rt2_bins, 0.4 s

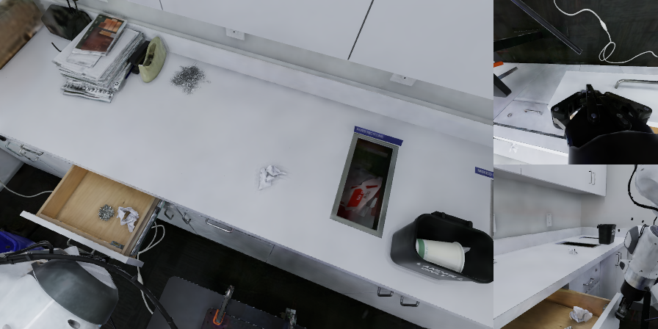R 169 524 -100, 31 -19 -93, 10 98 -17, 0. Camera 220 33 867, 41 15 -90, 33 -95 -1

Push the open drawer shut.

0 162 126 121 121 112 125 255
